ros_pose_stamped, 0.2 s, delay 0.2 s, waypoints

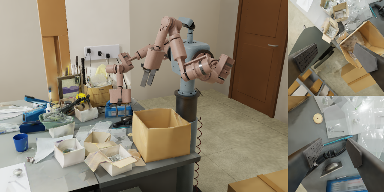R 483 -56 105, 6 27 -96, 89 -45 -7, 51. L 458 383 464, 30 -4 -95, -66 -73 -18, 82. Camera 942 1678 899, -32 -88 -34, -94 34 0
right_pose: {position: {x: 0.4826, y: -0.0557, z: 0.1052}, orientation: {x: -0.845, y: -0.516, z: -0.097, w: 0.099}}
right_gripper: {position: 0.0511}
left_pose: {position: {x: 0.4577, y: 0.3835, z: 0.4642}, orientation: {x: -0.918, y: 0.366, z: -0.150, w: 0.038}}
left_gripper: {position: 0.0817}

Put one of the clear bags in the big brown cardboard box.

right_pose: {position: {x: 0.4813, y: -0.0227, z: 0.0782}, orientation: {x: -0.813, y: -0.560, z: -0.118, w: 0.107}}
right_gripper: {position: 0.0517}
left_pose: {position: {x: 0.4577, y: 0.3864, z: 0.4644}, orientation: {x: -0.918, y: 0.366, z: -0.150, w: 0.038}}
